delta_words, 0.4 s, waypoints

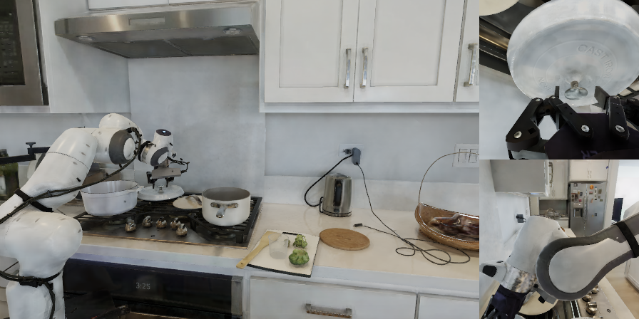R -417 391 1496, -22 86 46, -91 -1 -41, 62. Camera 489, 0 16 99, 100 0 0

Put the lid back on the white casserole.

R right 2 down 3 away 5 tipaway 1 cw 1 close 1
